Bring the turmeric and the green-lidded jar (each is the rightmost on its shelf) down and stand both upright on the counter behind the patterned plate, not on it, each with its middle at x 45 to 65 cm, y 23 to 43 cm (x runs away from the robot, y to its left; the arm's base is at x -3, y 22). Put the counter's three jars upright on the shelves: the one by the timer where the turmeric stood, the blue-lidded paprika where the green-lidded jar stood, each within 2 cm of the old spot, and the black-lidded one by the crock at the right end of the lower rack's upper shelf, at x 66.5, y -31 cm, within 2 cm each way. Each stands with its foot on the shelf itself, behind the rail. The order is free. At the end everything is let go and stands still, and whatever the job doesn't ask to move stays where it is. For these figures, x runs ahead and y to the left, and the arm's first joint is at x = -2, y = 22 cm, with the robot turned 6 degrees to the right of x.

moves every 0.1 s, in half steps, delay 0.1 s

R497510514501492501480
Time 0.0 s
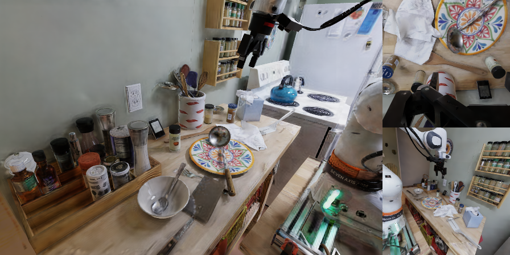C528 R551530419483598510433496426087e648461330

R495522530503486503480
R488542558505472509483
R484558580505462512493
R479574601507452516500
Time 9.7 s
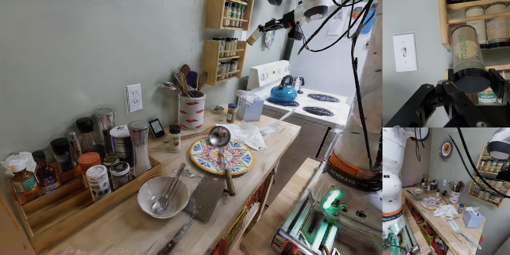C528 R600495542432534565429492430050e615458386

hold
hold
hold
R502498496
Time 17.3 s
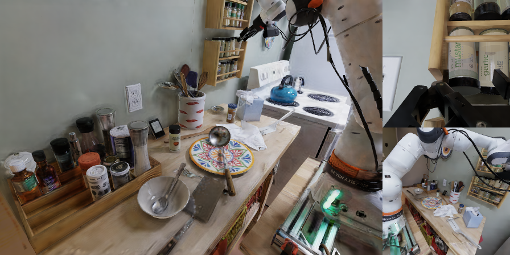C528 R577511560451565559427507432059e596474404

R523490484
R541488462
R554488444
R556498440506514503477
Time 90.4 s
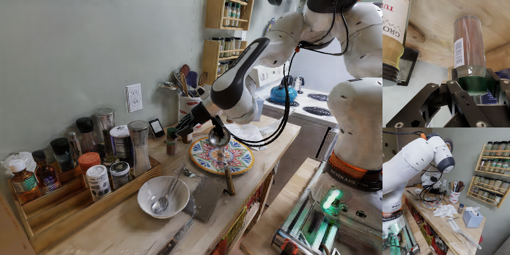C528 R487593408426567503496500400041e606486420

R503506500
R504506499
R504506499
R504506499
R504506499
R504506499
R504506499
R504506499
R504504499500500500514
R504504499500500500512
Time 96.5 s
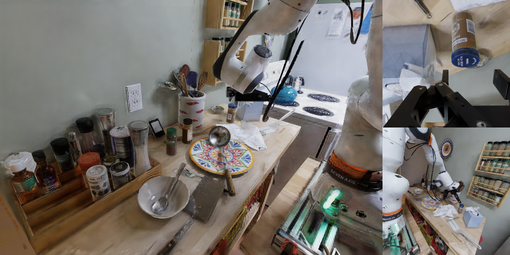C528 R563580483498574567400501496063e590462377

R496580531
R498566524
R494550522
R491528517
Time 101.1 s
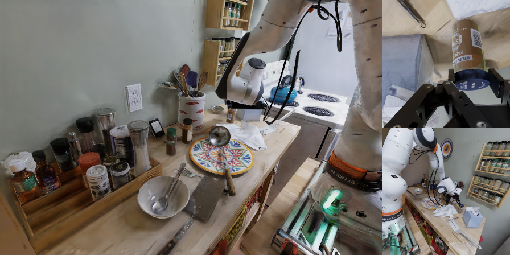C528 R564591489498576565400500498049e585467384

R490364471
R481346468503496503490
R481334468503496503490e596450465
R488322467e609452470
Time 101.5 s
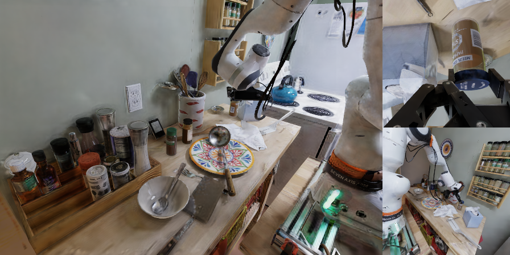C528 R564578485499576565400500499049e589462376

R497306470506492500490e621452466
R501300475508488500490e627456461
R516304499517482503490
R528320515522476506490
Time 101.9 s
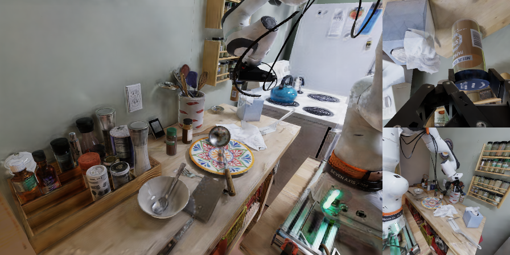C528 R563553484495573568400498495049e604456372

R538344535527470511490
R542356551531464512490
R546366564536460515490
R549370567538460517490
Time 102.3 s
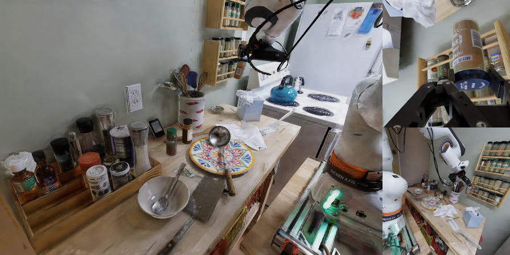C528 R568528492479561576402492480049e622453365

R547374565536460518490e617510467
R542378562536460518490
R536384559532460520490
R529388558529464522490
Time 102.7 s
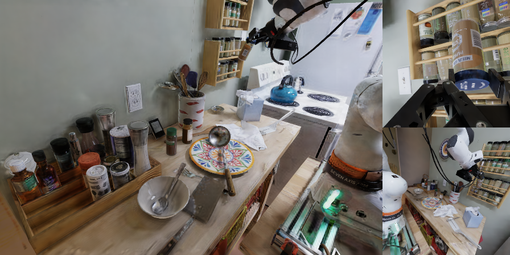C528 R578507505459541581409489459049e637454360

R530392562525468521490
R530390570523472522490
R535382585522476518490
R538376596521480516490e464494547
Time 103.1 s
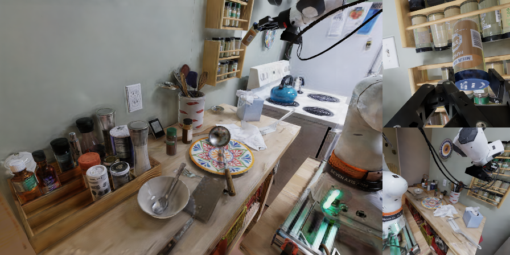C528 R585492513440524576420486441049e646456359

R542372606517486512490e436488560
R543372616514490506490
R534384616510496499490
R526392613507500493490
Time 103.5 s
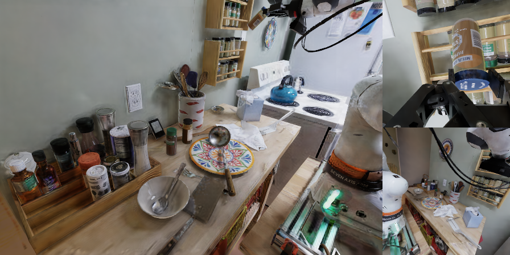C528 R595474523430510571429483432049e644456364

R512406601505502490490
R503414591503504489490
R493426578505506490490
R486436567505508490490
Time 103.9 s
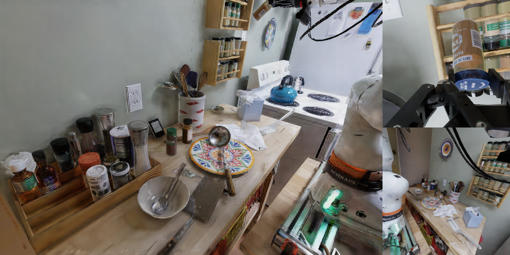C528 R603462534428510569430484430049e630455373

R478452553505508490490
R477466540503506492490
R478472529504506496490
R481472523506504497490
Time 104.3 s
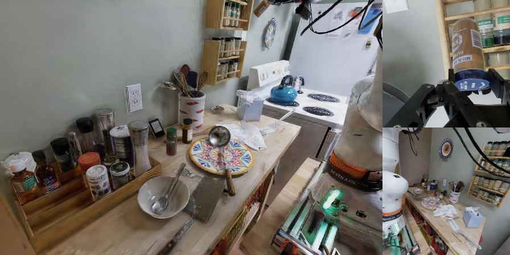C528 R602460538430512570429487431049e621455378

R481470521506504500490
R481468518506504500490
R481474518
R485486514
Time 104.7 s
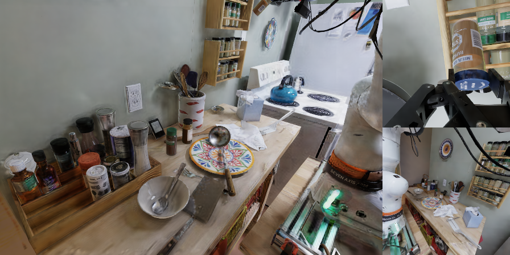C528 R601458540430511571428488432049e619456379

R493496510
R498502504
R504502502
R506498497
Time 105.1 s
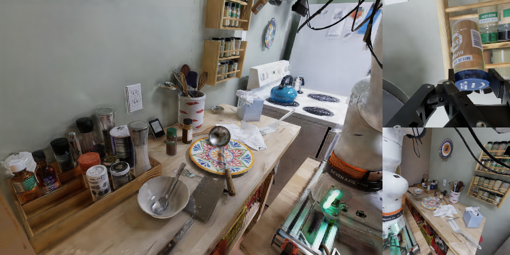C528 R599457541431512572427489432049e616456380

R506498497
R503498497
R499498496
R499498496
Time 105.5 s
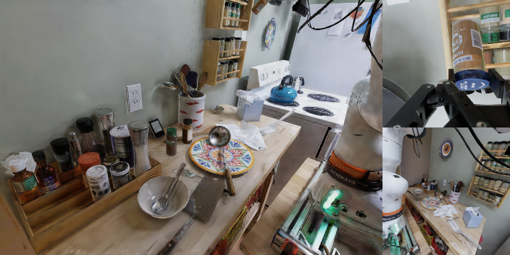C528 R600457541432512572427489433049e616456380

R499498496
R499498496
R499498496
R497500497
R496502496
R496502498
R497504497
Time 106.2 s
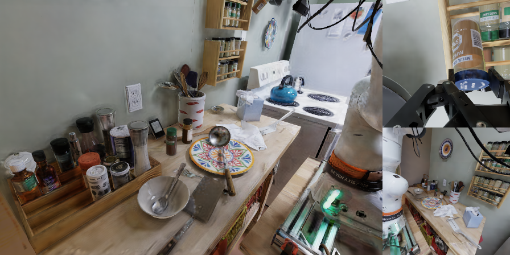C528 R600456541431511572427488432049e616456380

R499506499
R500506500
R500504500
hold
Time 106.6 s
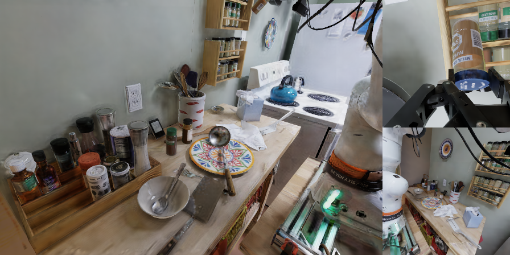C528 R600456541431511572427488432049e617456380

hold
hold
hold
hold
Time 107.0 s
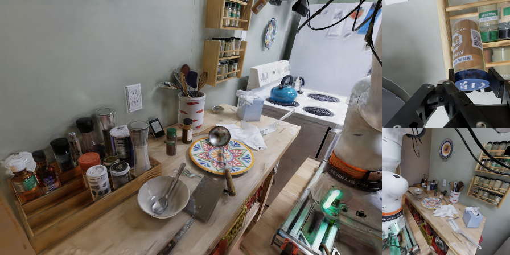C528 R600456541431511572427488432049e616456380

hold
R490502510
R480504519
R465506533
R457508545
R451510556503500500490
R451512562
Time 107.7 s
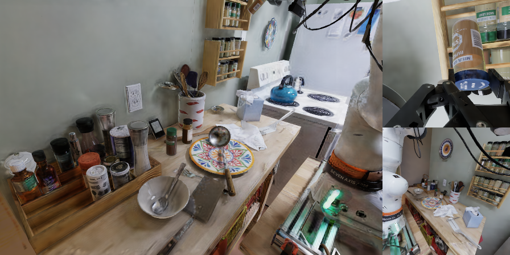C528 R594457543431510571428488432049e613457382

R455520564502502496490
R461524561
R466530554500502494490
R471532549499500493490
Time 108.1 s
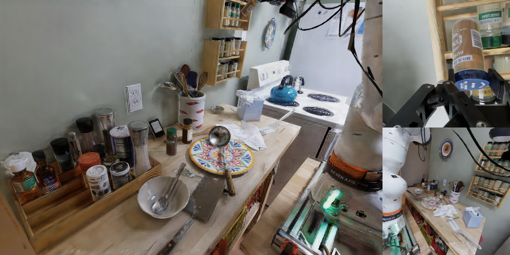C528 R587459548431510572428489432049e607460387

R479536545499500493490
R482536542499500490490
R482536539499500490490
R483536538498502489490
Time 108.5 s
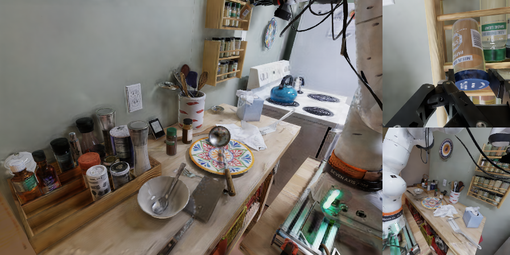C528 R583464552432514572427493432049e602463391

R483536538499502490490
R485536536499502490490
R490534536499502493490
R493534537497502494490
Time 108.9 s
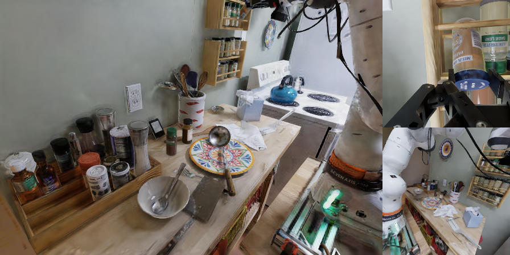C528 R579467554432517571427495431049e600465392

R496532537
R495530535
R493526534
R495522535
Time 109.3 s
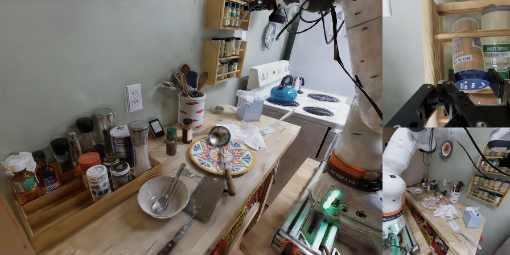C528 R578470555432520571427497431049e598466394

R495518535
R497514535
R502508531497504497490
R503502527493504493490
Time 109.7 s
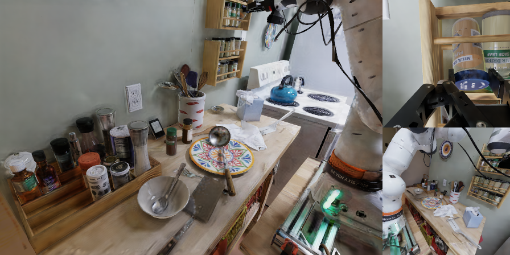C528 R576471556432521571427497431049e598467395

R505496523488504487490
R506494521481506482490
R505494520478506479490
R505500520477504478490
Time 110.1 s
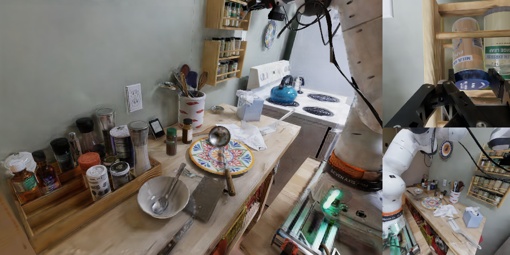C528 R577470557434527571427499432049e597468396

R502500520477504478490
R501500521477504478490
R498502524475504476490
R496504525475504476490
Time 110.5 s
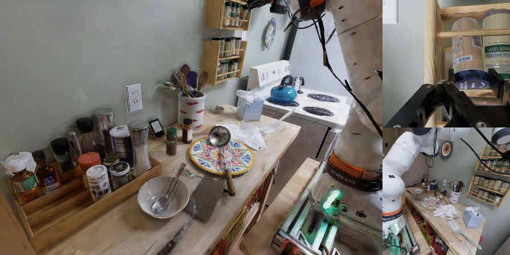C528 R576469557438540568426501433049e596470399

R499504525478506479490
R501508524481506482490
R504508521486506488490
R505510520489506491490
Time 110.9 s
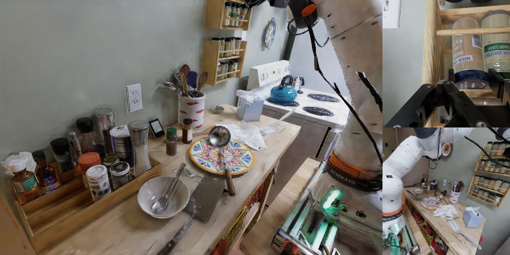C528 R575468558443551565426502433049e597473404

R506512519492504494490
R507512516493504496490
R507512516493504498490
R505512514496504498490
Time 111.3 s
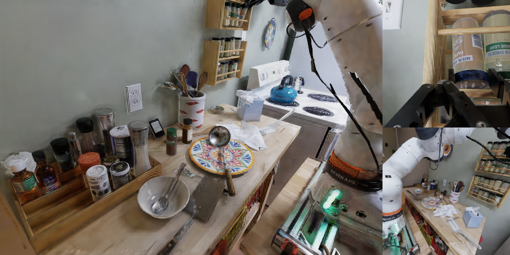C528 R575468558444553564426503433049e597475406

R505512512
R501512507
R500512503
R497508500
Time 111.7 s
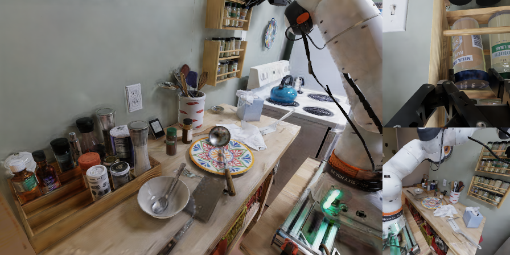C528 R576468560446555564424503435049e597477408

R499504499
hold
hold
hold
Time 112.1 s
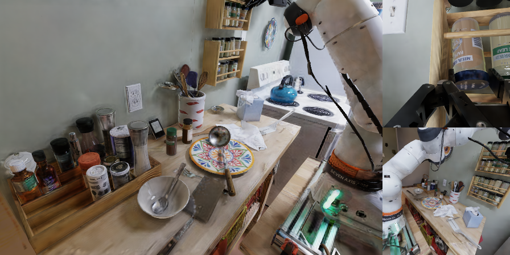C528 R576469561446555564424502435049e597477409

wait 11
R499500496500500500514
R499500496
R499500496500500500506
R500500497
